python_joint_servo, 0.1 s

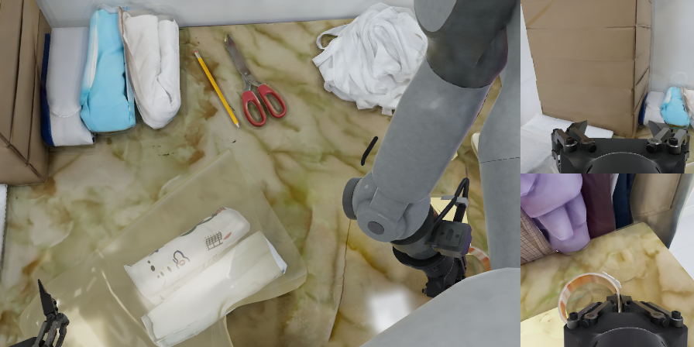R joints 49 64 -152 122 -48 36 -18, 89 -373 56, -49 -33 -81, -60 80 4, 6. L joints 97 -74 -34 -130 -10 18 1, 420 214 206, 96 -14 -25, -15 -99 -2, 89. Camera 119 -5 1056, 30 -18 -94, -52 -85 0
right.servo_j([0.857, 1.113, -2.645, 2.123, -0.842, 0.620, -0.318])
right.gripper.move(0.006)
left.servo_j([1.699, -1.293, -0.596, -2.269, -0.180, 0.317, 0.026])
left.gripper.move(0.089)

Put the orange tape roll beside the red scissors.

right.servo_j([0.895, 1.196, -2.647, 2.119, -0.930, 0.612, -0.238])
right.gripper.move(0.000)
